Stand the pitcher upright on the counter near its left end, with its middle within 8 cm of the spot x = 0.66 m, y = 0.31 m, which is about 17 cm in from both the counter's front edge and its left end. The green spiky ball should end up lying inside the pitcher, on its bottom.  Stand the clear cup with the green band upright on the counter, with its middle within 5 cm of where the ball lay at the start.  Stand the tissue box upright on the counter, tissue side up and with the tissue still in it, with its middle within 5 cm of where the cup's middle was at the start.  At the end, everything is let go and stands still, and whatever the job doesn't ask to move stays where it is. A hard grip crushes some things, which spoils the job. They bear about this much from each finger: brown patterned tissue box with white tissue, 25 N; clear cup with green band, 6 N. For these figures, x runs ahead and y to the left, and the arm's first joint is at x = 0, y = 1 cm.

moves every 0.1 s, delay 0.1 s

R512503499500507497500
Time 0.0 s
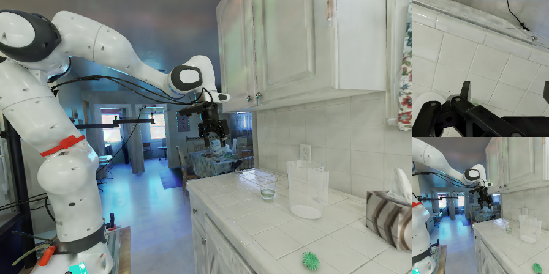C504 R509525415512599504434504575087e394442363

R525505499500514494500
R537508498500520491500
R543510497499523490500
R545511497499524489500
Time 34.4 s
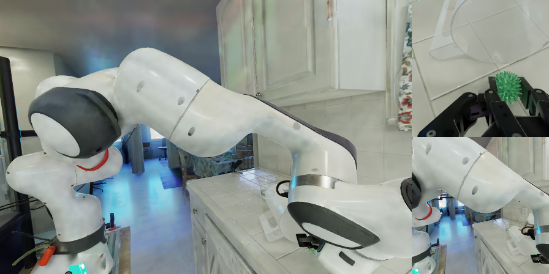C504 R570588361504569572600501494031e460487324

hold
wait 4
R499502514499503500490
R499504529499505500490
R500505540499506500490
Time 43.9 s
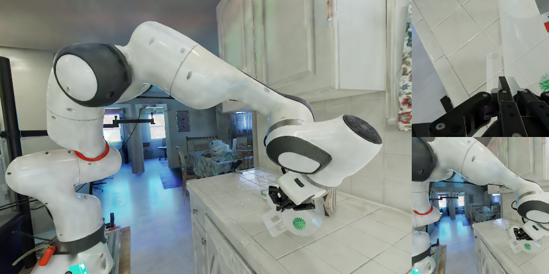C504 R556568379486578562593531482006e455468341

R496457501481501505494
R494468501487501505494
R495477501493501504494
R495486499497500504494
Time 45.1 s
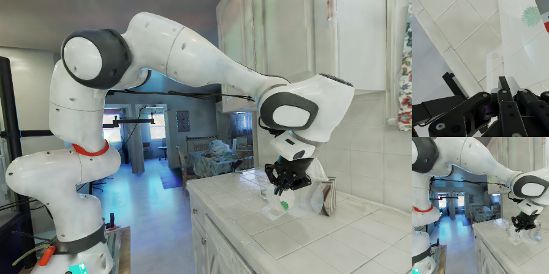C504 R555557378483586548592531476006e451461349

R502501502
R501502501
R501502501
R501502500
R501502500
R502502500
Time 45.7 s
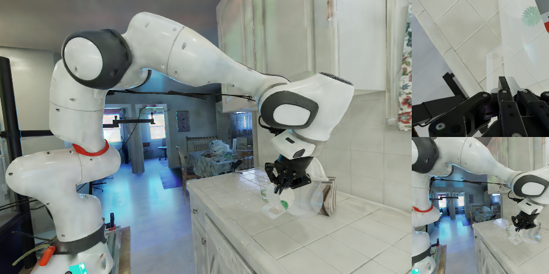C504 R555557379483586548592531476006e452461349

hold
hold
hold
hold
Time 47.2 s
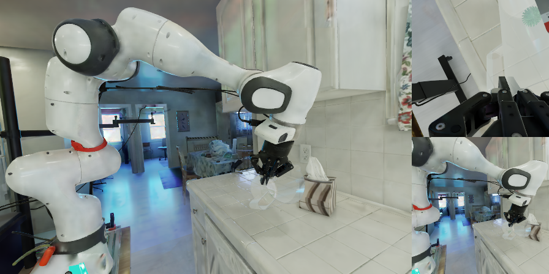C504 R543548383483592536598520496006e439451358

R453492516489481486494
R453492522489480485494
R457492529489479485494
R460492532489479485494
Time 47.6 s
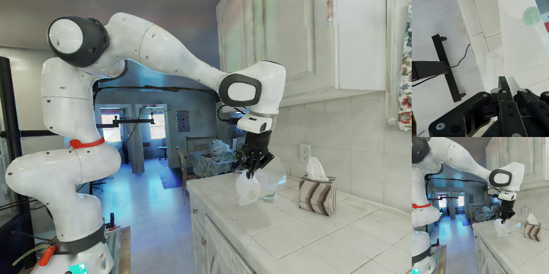C504 R533545390487596524598510515006e427445368

R470495521492485488494
R475497522492485488494
R478497524493484488494
R483499520495487490494
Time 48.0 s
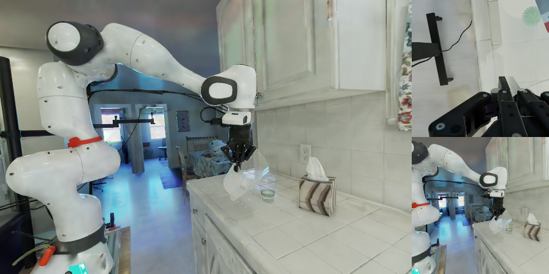C504 R526543400494599514595502532006e415443378

R484499526494486489494
R485498530494485488494
R488498526494487489494
R488498529493486489494
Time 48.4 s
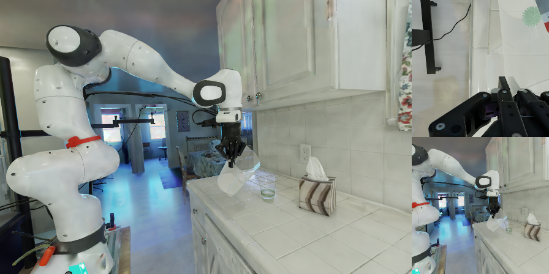C504 R523541412501600508589496545006e409443383

R489497530493485489494
R492498526493486489494
R493498529493485489494
R494499530492484488494
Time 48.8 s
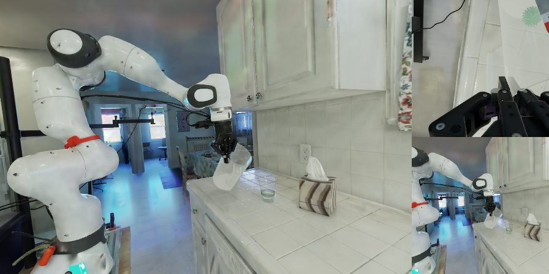C504 R521540424508600504582491557006e404443386

R496499528492485489494
R496499531492485489494
R497499533493485489494
R498498532493486489494
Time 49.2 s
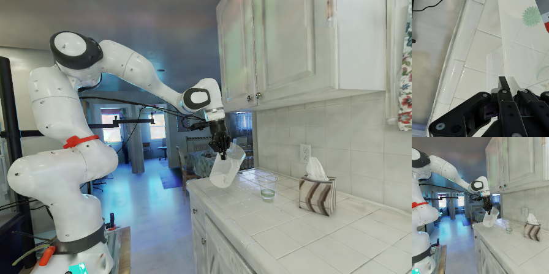C504 R519539436517598499570489571006e402444388

R499498536494486489494
R500497538494486489494
R502497538494487490494
R502498541495487490494
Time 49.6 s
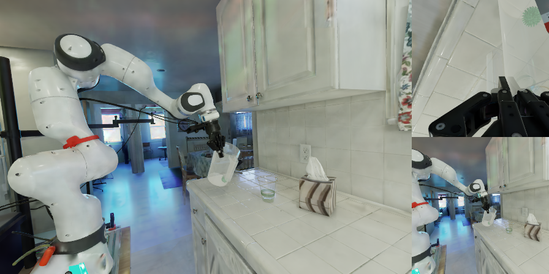C504 R518538448528596495557488581006e402444389

R503499543495486490494
R505500541496487491494
R505501542496486491494
R505502544496486491494
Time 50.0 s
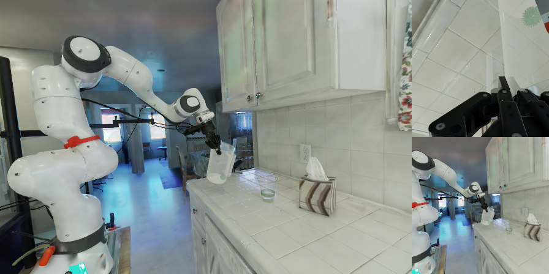C504 R517537461539592493543488589006e405444389

R504502542497486492494
R502504544497486493494
R501506546497485494494e578509468
R500508542498487496494
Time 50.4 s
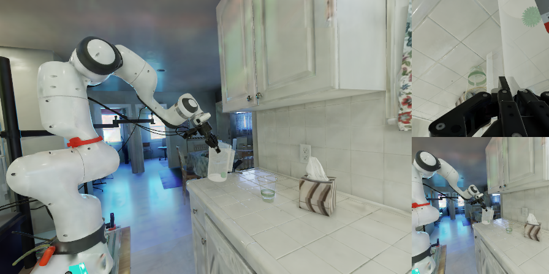C504 R517536473552585493529491595006e416445386

R496514545497486497494
R493519546495485496494
R493517534495488497494
R491517531495489497494
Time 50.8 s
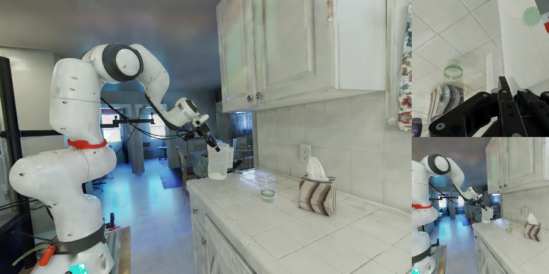C504 R516538486557582498515492599006e432448383

R493515528495490496494
R494514528494489494494
R492515528494489494494
R493513521495492496494
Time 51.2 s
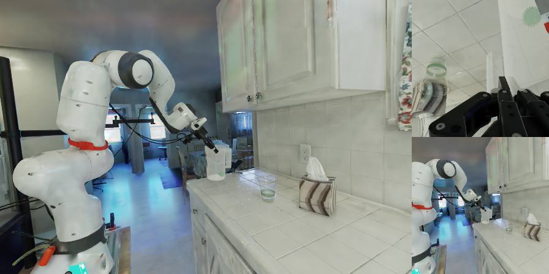C504 R515541494562579501504495600006e438451385

R495516514496495498494
R497517508497496499494
R499517505498497499494
R498517504498497499494
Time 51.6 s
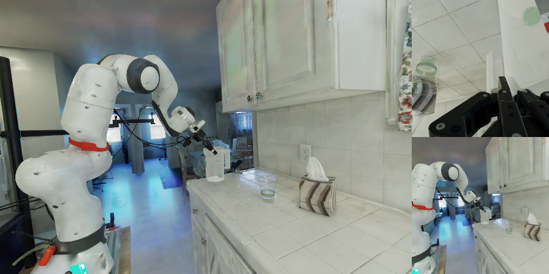C504 R514545497563578502501497600006e442454387

R497516503498498499494
R496515503
R496514503
R496512502
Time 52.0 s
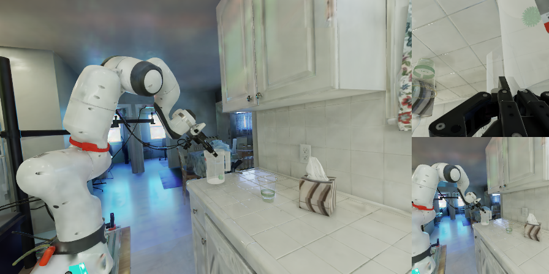C504 R514548498563578502500497600006e444455388

R496510501
R497509501
R497507500498498499540
R496506500498498499540
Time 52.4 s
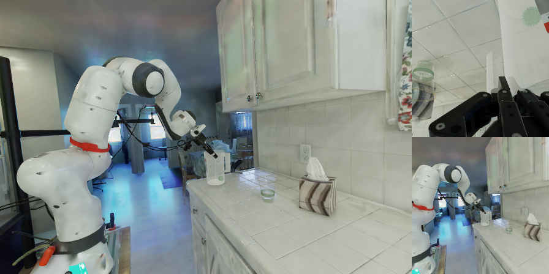C504 R514549498563578502500497600006e444456388

R496505500498499499539
R495506500498499500531
R495507500498498500522
R496506499498499500514
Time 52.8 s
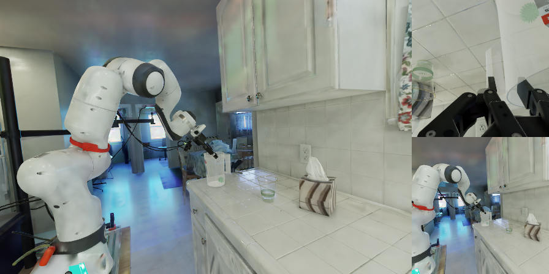C504 R514550499563577502500497600041e445456389

R497505498498499500505e494498504
R498503498
R499501498
R499498498
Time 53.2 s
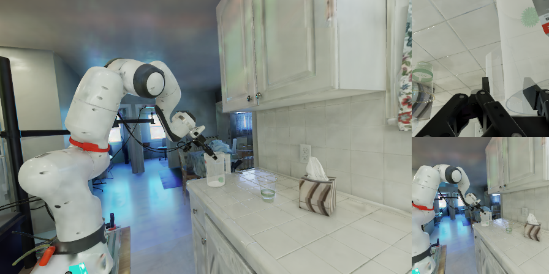C504 R513552499563577501499499600046e444456390

R499497498
R499497498
R498499498
R498500499
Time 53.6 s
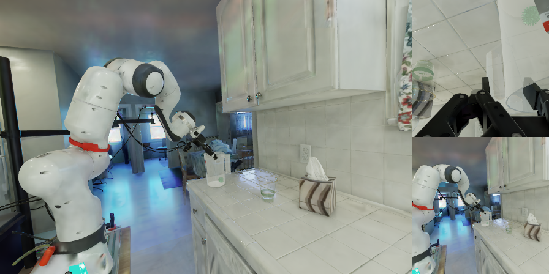C504 R514550499564577501499499600046e444456390

R498502499
R498502499
R499502499
hold
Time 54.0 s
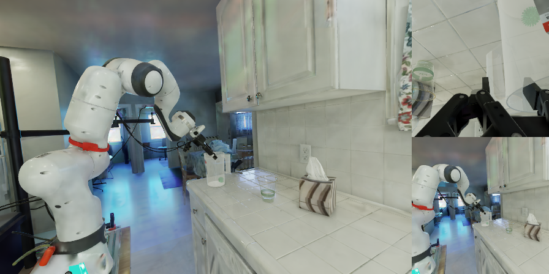C504 R513551498563577501499499600046e443455390

hold
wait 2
R488485500
R475470499
R479467487500495499500
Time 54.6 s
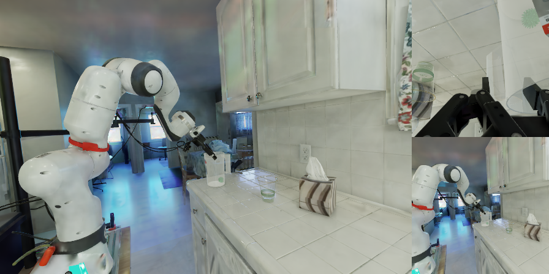C504 R511549499562578502499499600046e440453389

R488470474500490498500
R505485459499486497500
R518499448498484497500
R523508445497484497500
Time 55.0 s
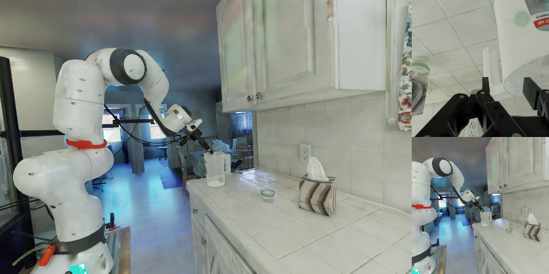C504 R509542495561579511488496599046e429448385

R516508459497489497500
R514507463496488497540
R513506467497486497540
R517507464498484498540
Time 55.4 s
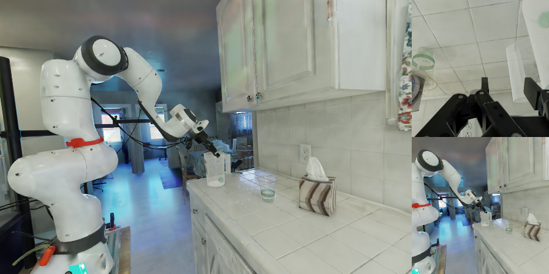C504 R516545481559578519472498596056e417444385

R515506470498488498531
R515508469498487499523
R514510470499485500514
R514511469499484501506
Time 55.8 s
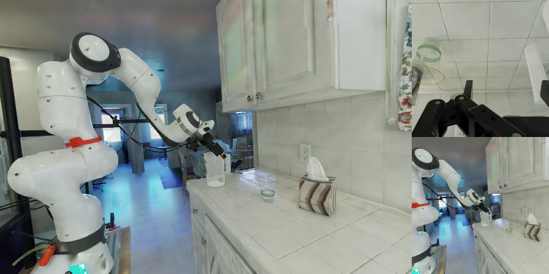C504 R522545470558577526460499592088e414444385

R509511477499487501500
R501511490499491501500
R497512497499491502500
R498514496499490503500
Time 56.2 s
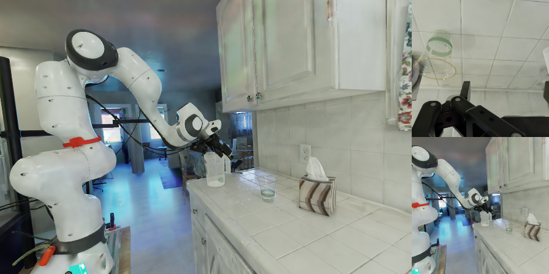C504 R527545461556577531452500588087e414443383

R502514494499490503500
R502516493498489503500
R499520495498490503500
R500521495498489503500
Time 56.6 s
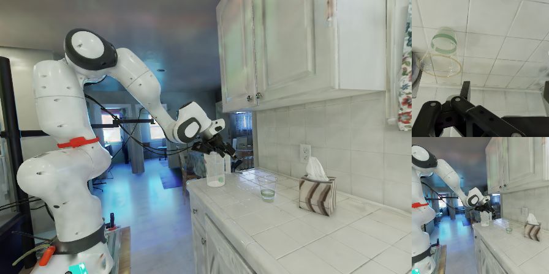C504 R530545456554577535447500584087e414443382

R500523495498488503500
R500521499498489503500
R505521497498487503500
R505519503499487504500
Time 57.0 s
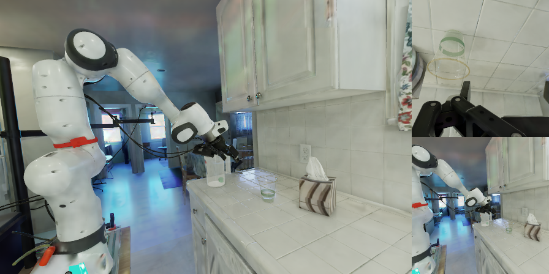C504 R531547449553577536441502581087e414443381

R511520496500484505500
R517520491500481505500
R515518496501484504500
R520520493502484503500
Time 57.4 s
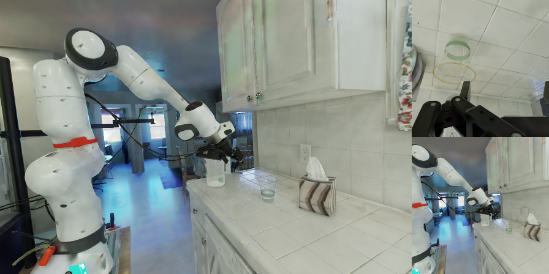C504 R535549441547578541432502574087e416443380

R522524492503483502500
R523527491503482502500
R529533492505484499500
R533538496508487497500
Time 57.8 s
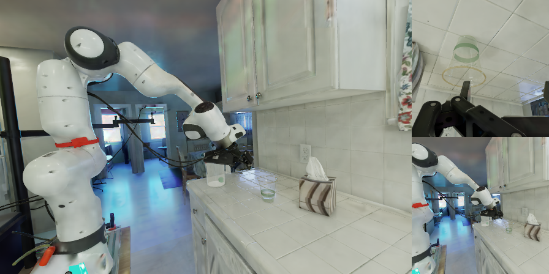C504 R540553433543576548424502565087e421444379

R532539503508489497500
R533543510510492496500
R535545516513495494500
R535546519514496493500
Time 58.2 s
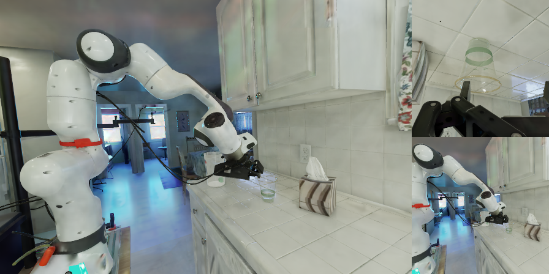C504 R547560430545571555421502561087e430447378

R529539519511496495500
R527535519510497496500
R525529520510498496500
R522526520510498496500
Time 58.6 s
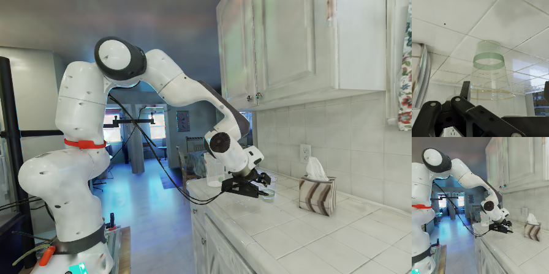C504 R555570430550562561422502562087e443452377

R519525518509498496500
R517523516508498497500e529520503
R515521516507498497500e525518503
R513519516506497498500
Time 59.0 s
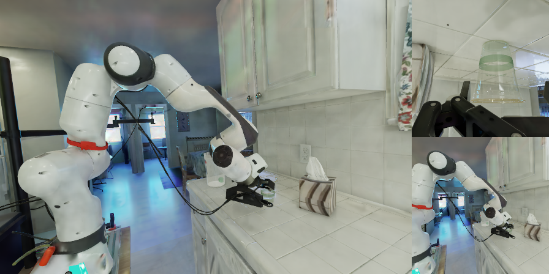C504 R559574431553556564423501563087e448456377

R510518518505497498500
R509518519505497498500
R509518519505497498500
R507517518505497499500
